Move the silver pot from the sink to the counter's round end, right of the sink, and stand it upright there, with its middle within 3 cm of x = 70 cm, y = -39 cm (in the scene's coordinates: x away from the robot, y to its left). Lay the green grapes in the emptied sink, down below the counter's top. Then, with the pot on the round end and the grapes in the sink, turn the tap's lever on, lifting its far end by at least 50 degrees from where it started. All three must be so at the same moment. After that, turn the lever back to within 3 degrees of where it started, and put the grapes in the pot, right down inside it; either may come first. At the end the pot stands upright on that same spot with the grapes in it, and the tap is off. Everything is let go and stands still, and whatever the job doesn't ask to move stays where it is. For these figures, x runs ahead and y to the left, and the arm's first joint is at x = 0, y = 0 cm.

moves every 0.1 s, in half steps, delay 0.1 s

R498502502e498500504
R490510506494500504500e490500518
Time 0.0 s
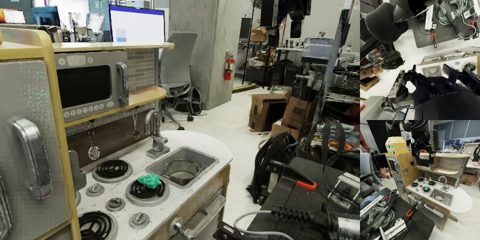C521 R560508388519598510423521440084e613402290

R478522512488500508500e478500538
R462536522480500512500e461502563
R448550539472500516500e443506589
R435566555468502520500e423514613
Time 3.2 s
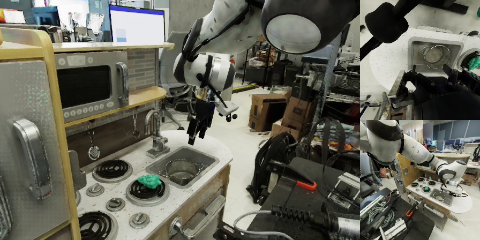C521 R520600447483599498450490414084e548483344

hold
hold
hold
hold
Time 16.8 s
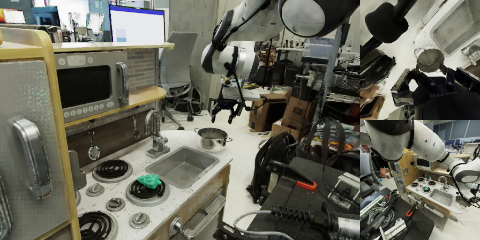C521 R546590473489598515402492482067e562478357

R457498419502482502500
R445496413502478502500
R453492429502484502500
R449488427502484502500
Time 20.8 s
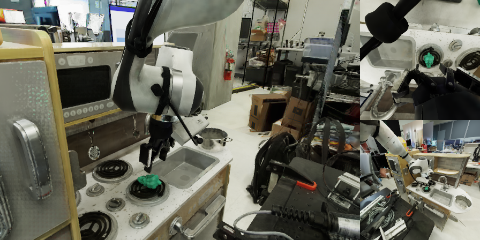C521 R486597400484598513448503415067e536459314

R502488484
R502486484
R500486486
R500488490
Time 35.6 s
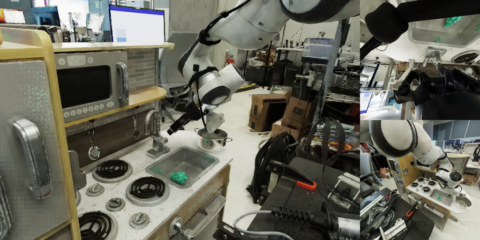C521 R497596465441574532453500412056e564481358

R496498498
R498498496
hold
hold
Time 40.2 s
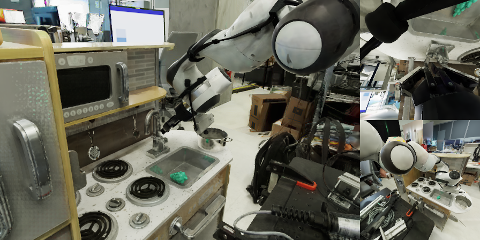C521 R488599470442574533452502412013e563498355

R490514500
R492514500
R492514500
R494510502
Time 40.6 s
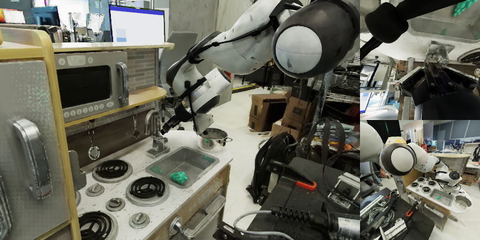C521 R488600470442575532453502412013e563500355

R492500506
R492490508
R492486510
R494486506
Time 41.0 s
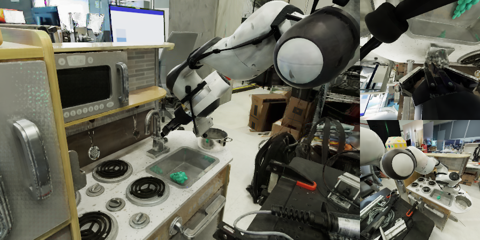C521 R487602470442575532453500412013e564503355

R498492502
hold
hold
R502502496
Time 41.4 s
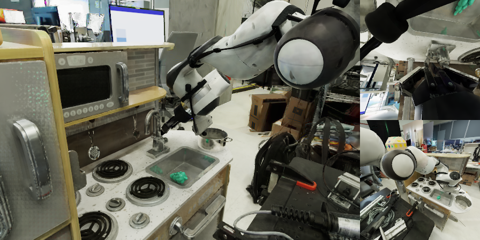C521 R487601471441574532453500412013e564504355

R502502496
R502502496
R502502496
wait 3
R498496500
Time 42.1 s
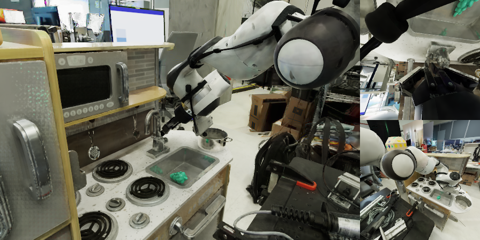C521 R487601470441575532453500412013e564504355

R498496500
R498496500
R498496500
R500500498
R504506498
R506510496
R508514496
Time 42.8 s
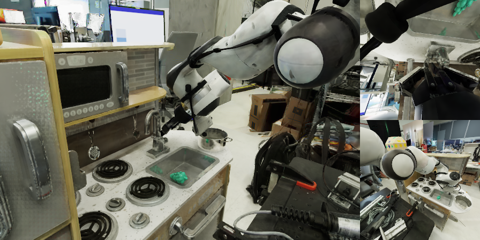C521 R487601470441575531453500412013e564504355

R510514496
R510514498
R512512500
R516514498
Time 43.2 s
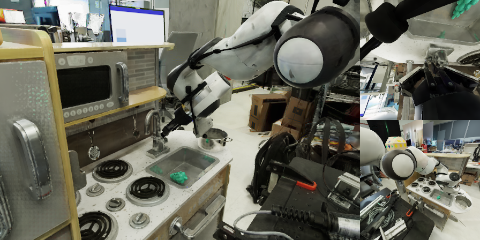C521 R487603469441575531453500412013e564503355

R520516496
R524516494
R526516492
R528516490
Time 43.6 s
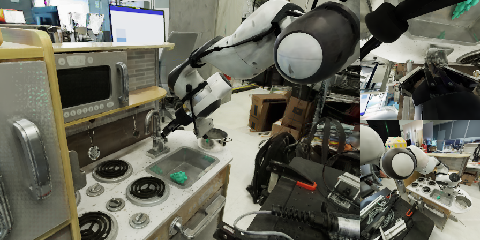C521 R488603469440574531453499412013e564502356

R528516490
R530516490
R528514490
R526514490
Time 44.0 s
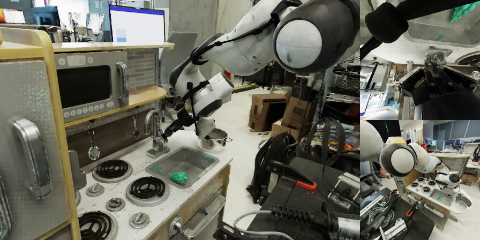C521 R490603467440574531453499412013e564499356

R524512492
R522508494
R522506498
R520502500
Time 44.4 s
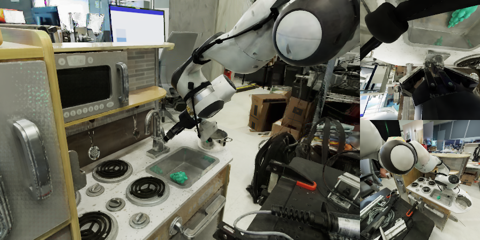C521 R492605465441575530454499411013e563496356

R520502502
R520500504e512484512
R520498504e512484512
R520496506
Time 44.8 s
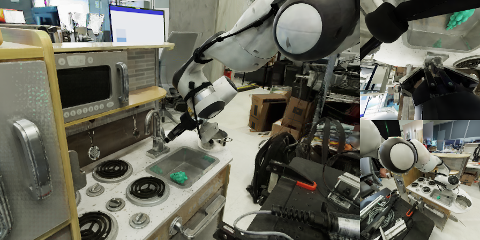C521 R493606464441575530453499411013e563495357

R522492506
R522490506
R522488504506498502500
R522486502508496506500
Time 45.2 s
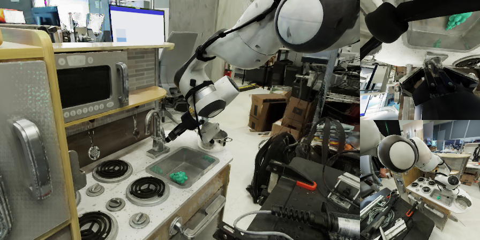C521 R493605464440574530454499411013e565492358

R520480506512494514500
R518472512514494520500
R518476512512496516500
R516484512508498510500
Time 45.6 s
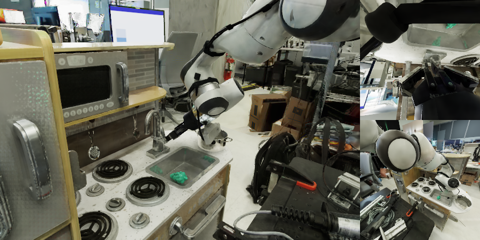C521 R493602463434568532457500410013e567489360

R514492508
R512498506
R512500504
R514502508
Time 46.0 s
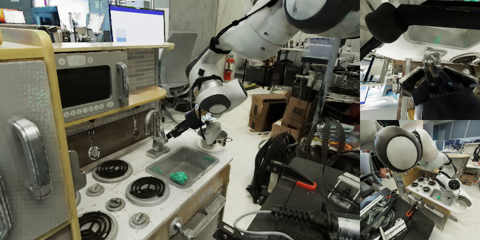C521 R494601463432566532458501409013e569488361

R514502508
R512500508
R508500506
hold
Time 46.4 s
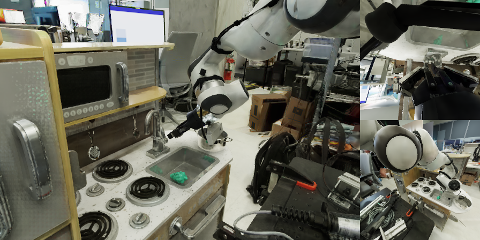C521 R495601464432565533457502410013e570487362

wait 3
R494498502498500496500
R490496506496502494500
R486496508496502492500
R482496510494504492500
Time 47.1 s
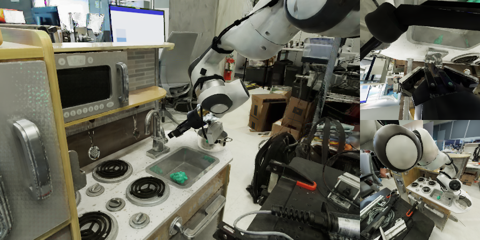C521 R495600465432566533458502409013e570487362

R478498512494504492500
R478498516494506490500
R480500518494506490500
R482506516496506492500
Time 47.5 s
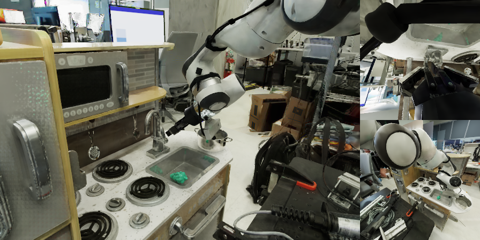C521 R493598465434569532457501410013e567487360

R482514516496506492500
R482524516494508490500
R482528516494508488500
R480526514496506490500
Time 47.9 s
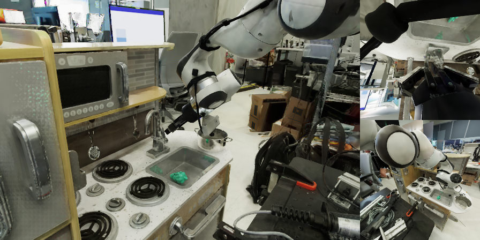C521 R492598467438572531455500411013e565489359

R480528510498504494500
R482528508
R486526508
R488522508
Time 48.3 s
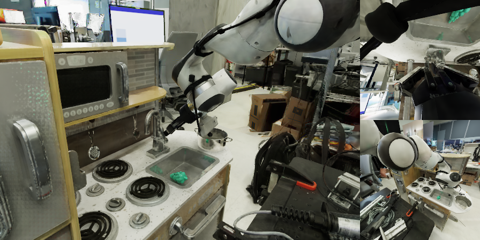C521 R491600467440574531454500411013e564492358

R488516508
R486512508
R486510506
R488510506
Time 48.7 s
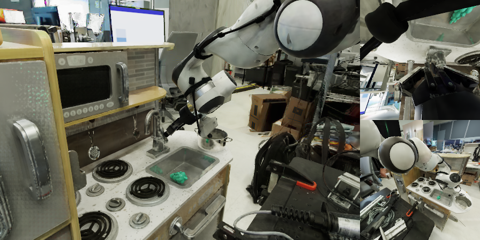C521 R491601468440574531454500411013e564495357

R488508506
R486500508
R488492508
R492488508
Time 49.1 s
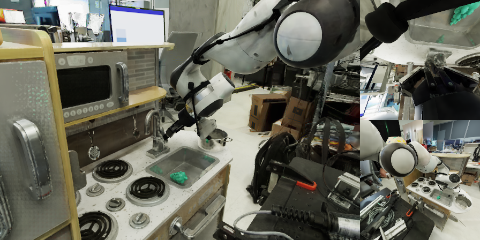C521 R490604467441575531454500411013e564498357

R496490506
R502496504
R504500500
R504502500
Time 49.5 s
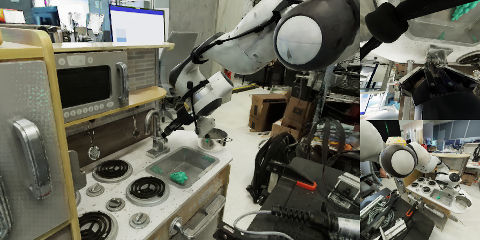C521 R489602468441574532453500412013e564499357

R504502498
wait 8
R504504498
R506508496
R508510494
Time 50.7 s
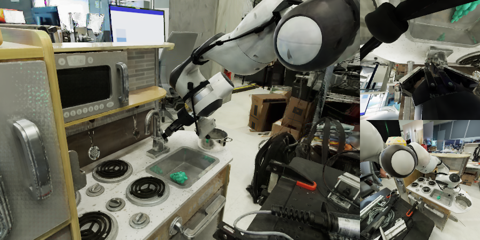C521 R490603468441575531453500412013e564499357

R508512494
R510512492
R512514490
R514516488
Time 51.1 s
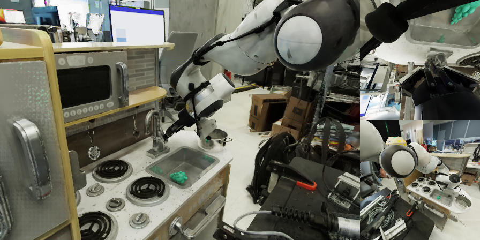C521 R491604468441575531453499412014e565499357

R512514488
R510512488
R510508488
R510506488
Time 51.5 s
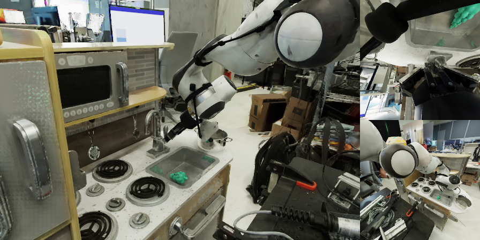C521 R493606467441575531453499412014e565498357

R510502488
R510496488
R508488490
R506478490
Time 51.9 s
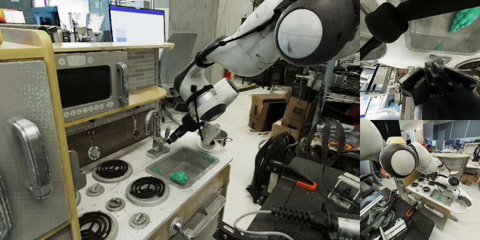C521 R495608466442575531453500412014e565497358

R504472492
R504470490504496506500
R504470490508494510500
R502466492512492518500
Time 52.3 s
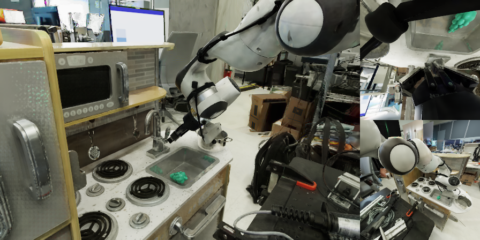C521 R496606465441574531453500412014e566494359

R498460494514488522500
R498466496512490518500
R496472496508492512500
R494480494504496506500
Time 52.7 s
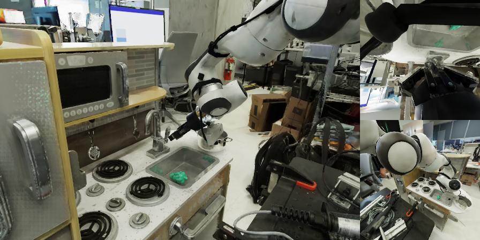C521 R496603465434568533456501410014e569490361

R492484490
R490486490
R492488492
R496490496
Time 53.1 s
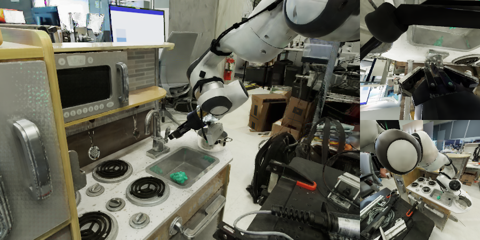C521 R496602465433566533457501410014e570489362

R498492498
R500496498
hold
hold
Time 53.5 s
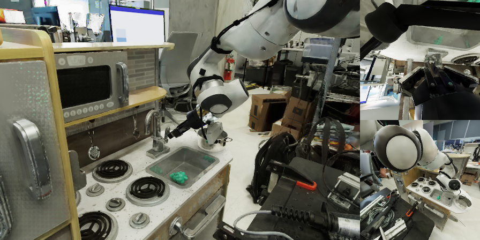C521 R495601464433566533457502410014e570487362

hold
hold
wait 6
R494500504500500500487
R490500508500500500487
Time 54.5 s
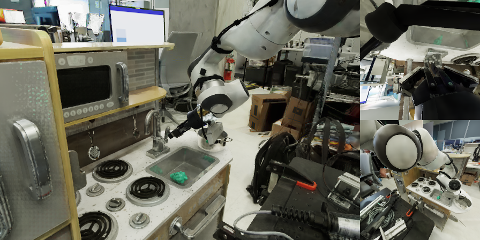C521 R496601464432566533457502410012e570487362

R484498512500500500490
R480498514
R482500514
R480506514
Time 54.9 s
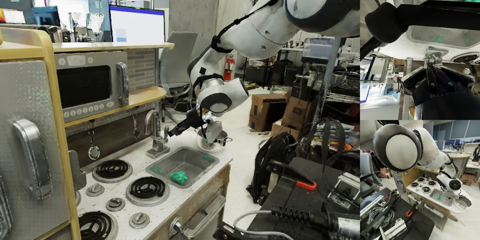C521 R494599465432565533458502409000e570487362

R478510514
R476514516
R474516516
R474516518
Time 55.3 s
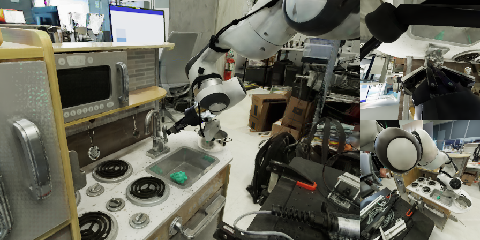C521 R492598466431565533458501409000e569489361

R474514518
R476514516
R476514516
R474514516
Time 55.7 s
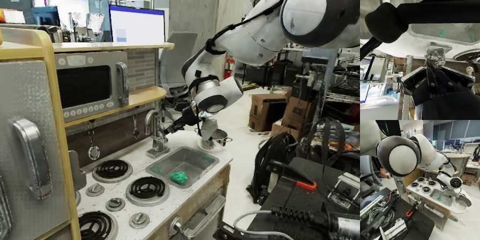C521 R490599468431565533458501409000e568493360

R474514516
R472514516
R474514514
R474516512
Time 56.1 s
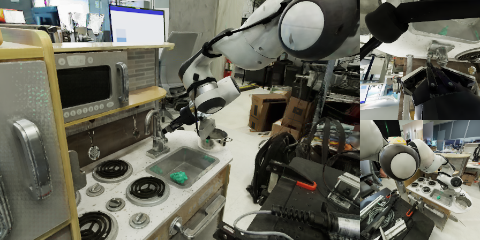C521 R488599470432565533458501409000e568498359

R474518510
R476518508
R478518506
R480520502
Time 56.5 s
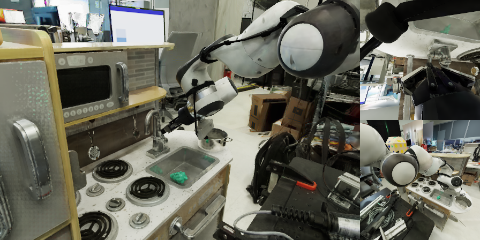C521 R487600472432565533458501409000e568504358

R482518498
R484518496
R484516494
R486514494
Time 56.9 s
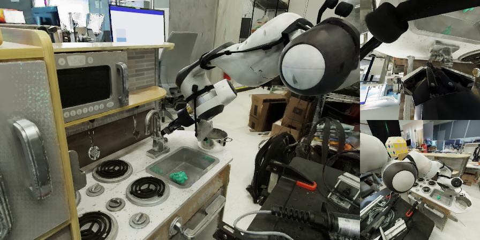C521 R487602472432565533457501410000e569510356

R486514492
R486514492
R488514492
R488514492
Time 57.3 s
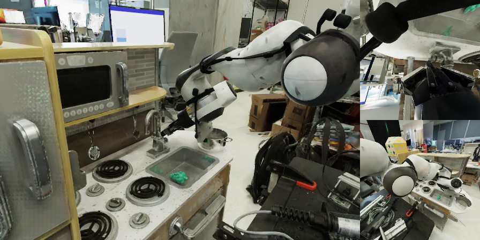C521 R486603472432565533457502410000e570514355

R490516490
R492518490
R500500500500500500500
hold
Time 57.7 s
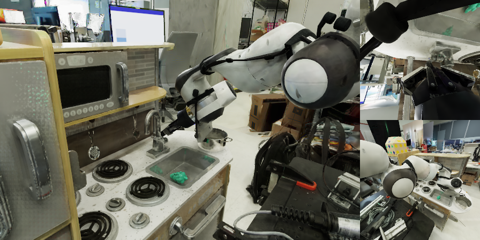C521 R486603472432565533458502409000e571515355

hold
hold
R492490498
R490478500
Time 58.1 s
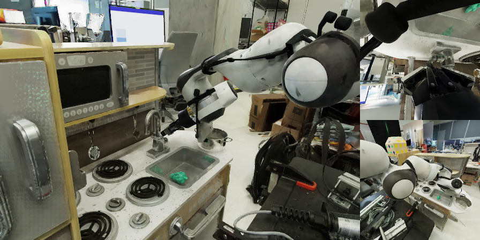C521 R487603473431565533458501409000e571514355

R496468504
R500462504
R516464496
R530468488
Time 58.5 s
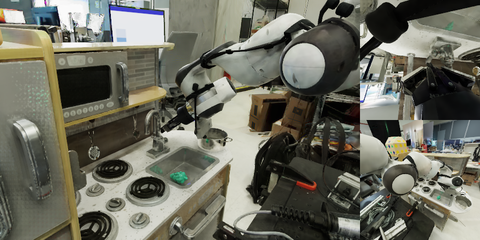C521 R486599473431564533459502409000e570509357

R530480484
R534486478
R536494476
R536498476
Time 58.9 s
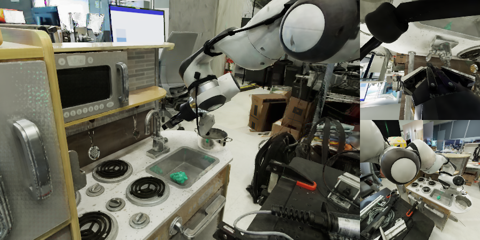C521 R488596472431564533459502409000e569498360

R534498478
R532496482
R532496486
R532496488
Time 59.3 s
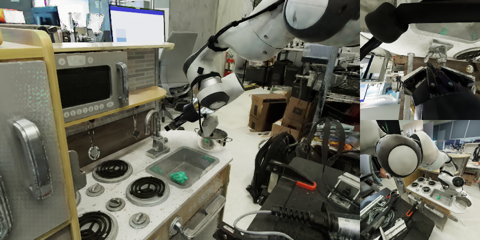C521 R491596469431565532460502409000e570491362

R532496490
R528496494
R522496498
R518498502
